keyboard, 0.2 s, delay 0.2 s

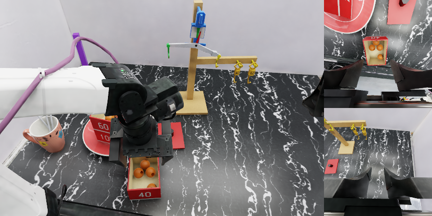R 374 341 385, 2 37 93, 100 0 -2, 42. L -56 446 293, 0 95 32, 100 -2 5, 89. Camera 552, -1 68 73, 100 2 0

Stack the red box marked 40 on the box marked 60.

R> x1 L> f1
